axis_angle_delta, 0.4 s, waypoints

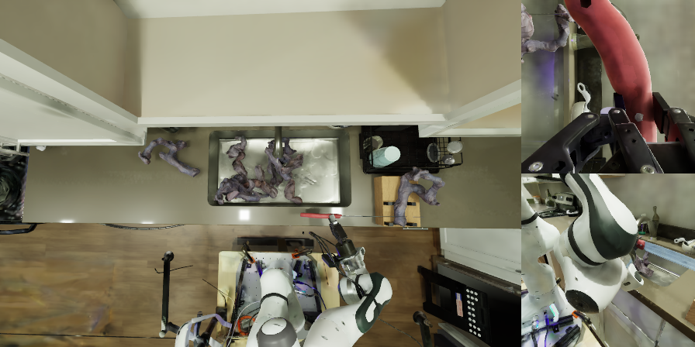R 341 -192 160, 90 44 -2, 2 0 100, 30. Camera 420 54 1150, 9 6 -99, 5 -100 -6

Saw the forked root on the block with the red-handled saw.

position: 0.4 -0.6 0.1; rotation: 0.45 -0.90 -0.02 1.2; gripper: 0.0
